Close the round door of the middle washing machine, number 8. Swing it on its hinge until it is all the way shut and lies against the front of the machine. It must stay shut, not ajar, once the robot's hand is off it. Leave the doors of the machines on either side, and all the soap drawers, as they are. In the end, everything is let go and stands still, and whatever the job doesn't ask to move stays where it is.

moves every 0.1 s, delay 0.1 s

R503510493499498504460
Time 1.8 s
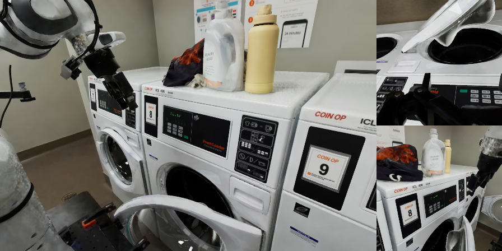C524 R457545382535594501441522578087e366479281

R507521487498497507460
R510532480497495511460
R512539478497493514460
R513540479498493514460
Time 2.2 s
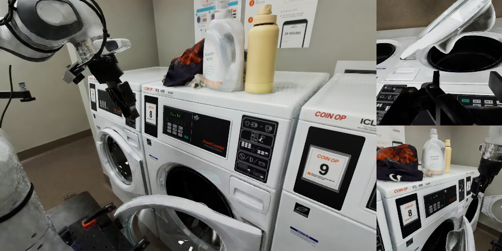C524 R458551377529596499438520576062e368478281

R514541481498492513460
R514542482498492513460
R515541482498493512460
R516542482498493511468
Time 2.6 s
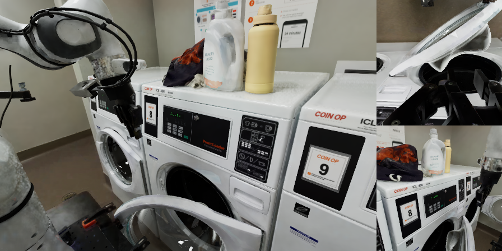C524 R460563371515599497431512571027e373474283

R517543481498494510477
R517543482498494509486
R517544481497494509495
R517545482497494509500
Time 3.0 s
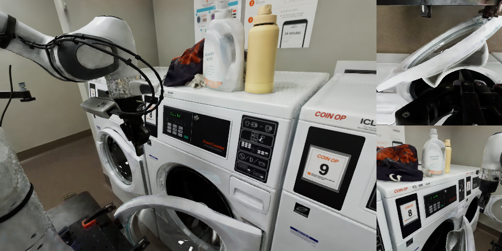C524 R463576366503600496426505568000e381468288

R517545482497494508500
R517547483497495507500
R516548483497495507500
R515548484497495507500
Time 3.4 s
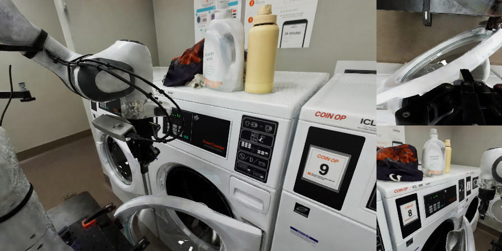C524 R465588361494600494423499564000e391463296

R515549485498495506500
R515550486498496505500
R515549488498496505500
R513550490498497504500
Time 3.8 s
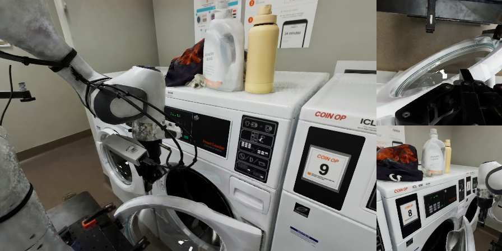C524 R467600357488599492421495562000e402460305

R513549492499497504500
R512547495499498504500
R511535498500499503500
R511531501
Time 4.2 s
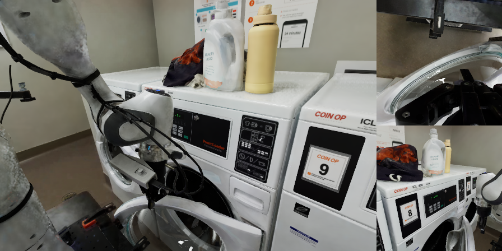C524 R468616353483598490420493559000e416460318

R510526503
R509523504
R508521503
R508518503
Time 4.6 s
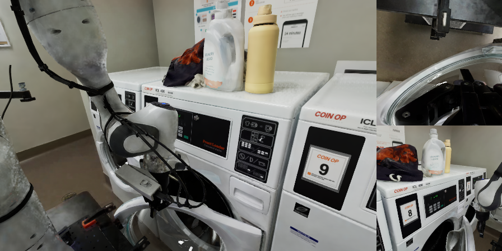C524 R468623353482598489420492559000e425462326

R508515503501499500500
R507513504
R507512505
R507511505
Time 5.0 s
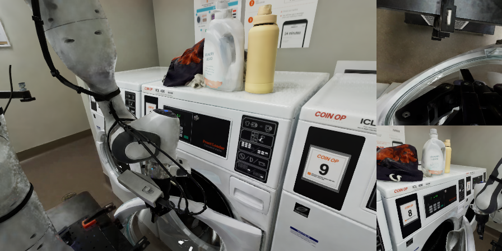C524 R469627352481598489420491559000e429464331

R506510505
R506507505
R506505505
R506502505
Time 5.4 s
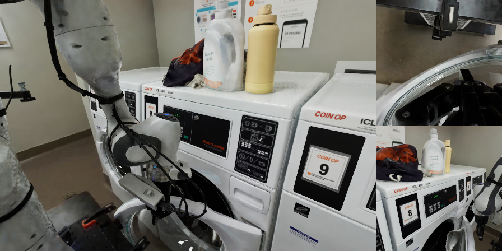C524 R469630352481598489420491559000e431465333

R506501505
R506500505
R505500505
R505501504
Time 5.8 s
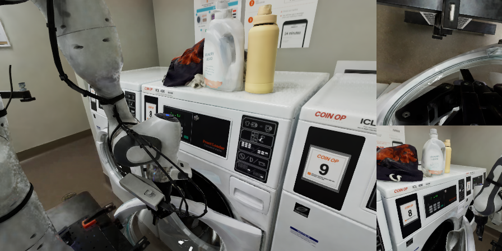C524 R470630353481598489420491559000e432466334

R503501502
hold
hold
hold
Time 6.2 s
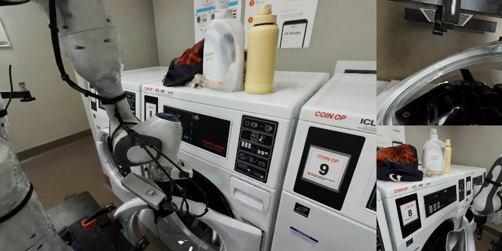C524 R470630354482598490419491558000e432466334

hold
hold
R501499509501500498500
R501499520503500496500
R503500533506500493500
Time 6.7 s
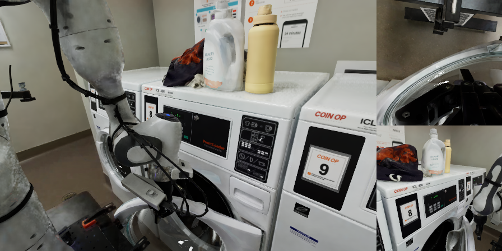C524 R471630355483598491419492558000e432466335

R503500542507501492500
R505501546508500491500
R507501550508500490500
R507500545507499492500
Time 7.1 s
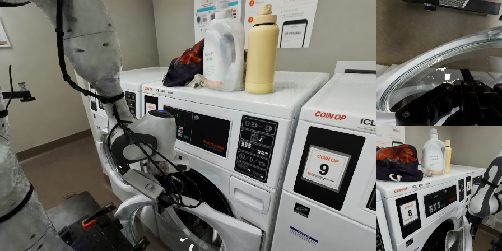C524 R473630365491600498419494559000e432466337

R510500546507499492500
R513501546507500491500
R513501539506500492500
R516502540507500492500
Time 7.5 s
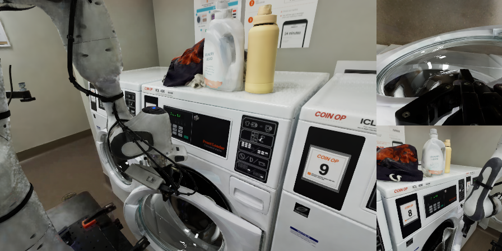C524 R475630378500600505418497558000e433468341

R518502543508501492500
R517502538507501493500
R521502540507500492500
R522501539507500492500
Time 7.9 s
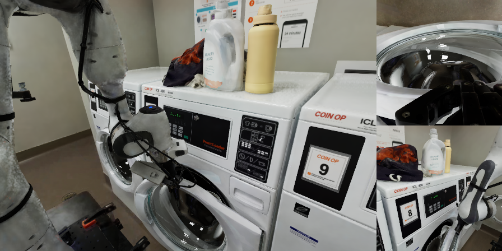C524 R480630389509599512418500558000e436471345

R522501537507501492500
R516501528505501495500
R515501524505502496500
R513501521504502496500
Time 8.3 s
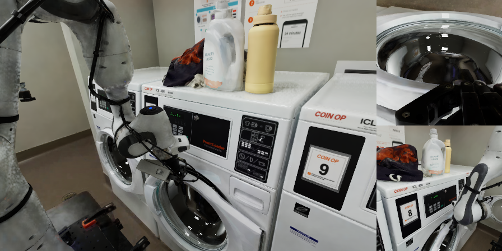C524 R485630398515597518418503557000e439474349

R512500519504502496500
R511500518504501497500
R509500517504501497500
R508499516504501498500
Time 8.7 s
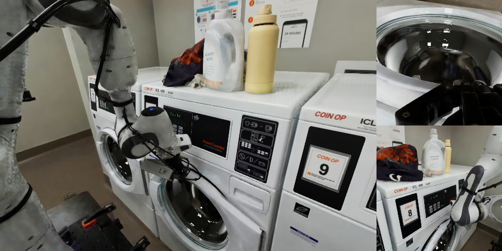C524 R489631401519596521418504558000e441476350

R508499515503501498500
R507499515503501498500
R508498515503500497500
R507497515503500497500
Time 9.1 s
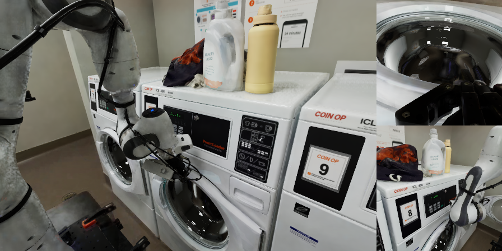C524 R490631403520595522419504558000e443477351

R507496515503500498500
R507495515503500498500
R506494515503500498500
R506494515503500498500
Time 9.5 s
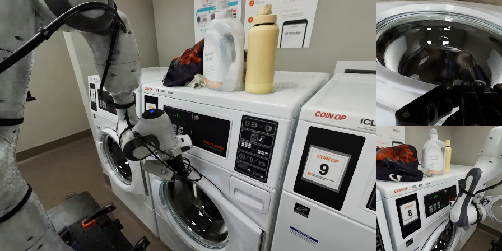C524 R490632403521595522419504558000e444478351

R506494515503500498500
R506494515503500498500
R506494514503500498500
R498487504502500499500
R489481494500500500500
R481475484499499501500
R473458475498499502540
R465445466497500503540
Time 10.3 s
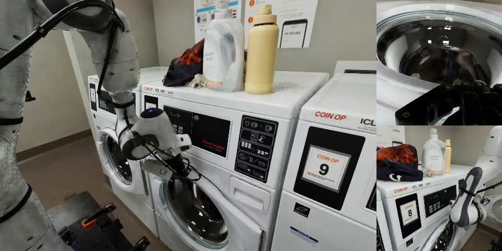C524 R490631403521595522419504559000e443477351

R463431464497500503540
R467443471498501503540
R466438476499500504540
R469459480499500504540
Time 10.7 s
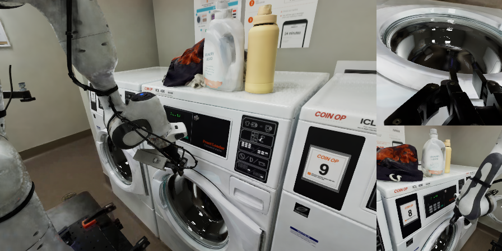C524 R486615397522595521419506558031e427466340

R477474479498501504540e470485454
R484486479497502502540
R486495483497501502535
R486500487497501502526
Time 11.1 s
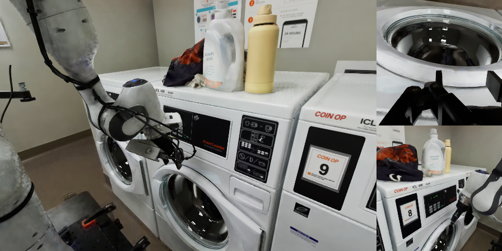C524 R483606395521595522419504558065e420461329

R487501488497501503518
R488501489498500503510
R491499491
R493498494
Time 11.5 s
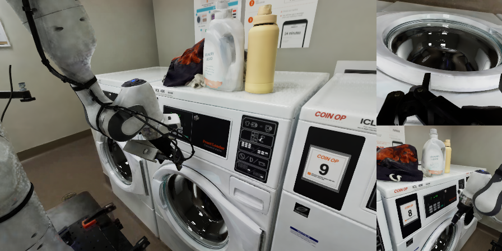C524 R481607393519596520419504558087e419461328

R496498497
R498498499
hold
hold
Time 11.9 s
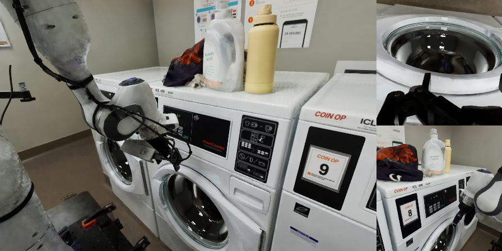C524 R479606392518596520419503558087e417461326

R502501500
R502502500
R502502501
R501502501
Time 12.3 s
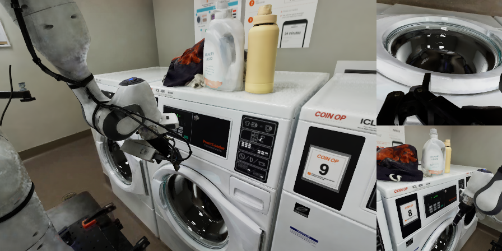C524 R479606392518596520419503558087e417461326

R501502501
R501502501
R501502501
R501502501
R501502501
R501501502
R501500502
R502500502
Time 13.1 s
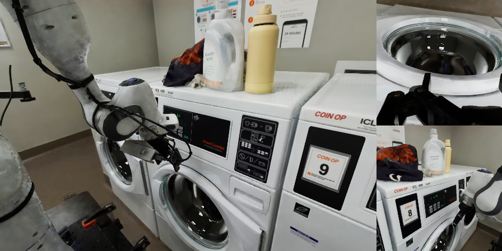C524 R479607392518596520419503558087e417461326

R502499502
R502499502
R501500502
hold
hold
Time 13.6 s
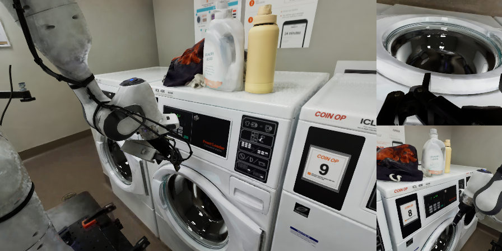C524 R479606392518596520419503558087e417461326

hold
hold
hold
hold
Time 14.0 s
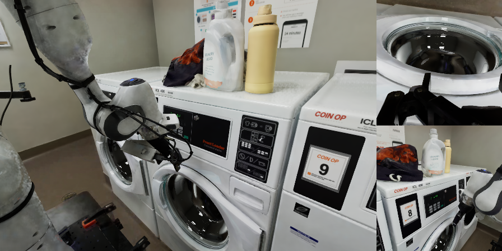C524 R479607392518596520419503558087e417461326

hold
hold
hold
hold
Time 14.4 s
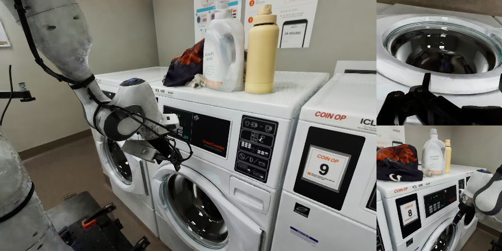C524 R479607392518596520419503558087e417461326

hold
hold
hold
hold
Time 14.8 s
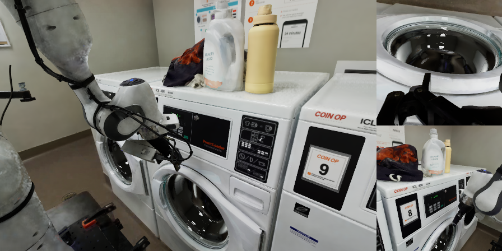C524 R479607392518596520418503558087e417461326

done
